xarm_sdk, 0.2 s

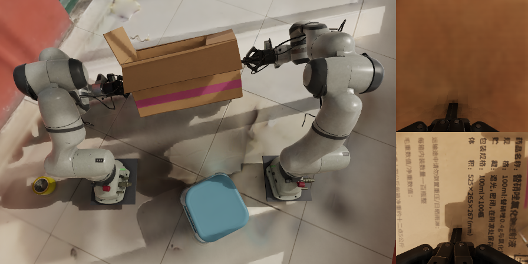R 525 -229 305, -6 98 -19, -65 -19 -73, 0. L 447 315 237, 11 -98 13, 66 17 73, 0. Camera -149 -8 1335, 29 0 -96, -2 -100 -1
right.set_servo_cartesian([524.8, -228.7, 305.0, -104.8, 40.7, -6.2])
right.set_gripper_position(0)
left.set_servo_cartesian([447.2, 315.4, 236.8, 79.7, 42.1, -0.5])
left.set_gripper_position(0)

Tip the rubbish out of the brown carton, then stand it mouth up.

right.set_servo_cartesian([538.6, -199.9, 322.2, -109.8, 49.3, -10.2])
left.set_servo_cartesian([467.9, 314.8, 243.2, 74.3, 50.4, -6.4])
